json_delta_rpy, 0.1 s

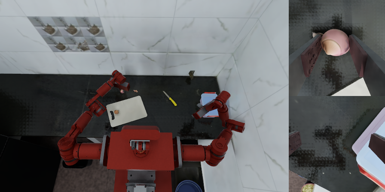R 322 -413 128, 23 3 -97, 58 -80 11, 94. L 555 195 22, 8 -2 -100, -34 -94 -1, 36. Camera -106 -22 1208, 46 1 -89, 2 -100 -1

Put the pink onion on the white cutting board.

{"left": {"position": {"x": -0.5, "y": 0.1, "z": 6.8}, "grip": 0.28}}
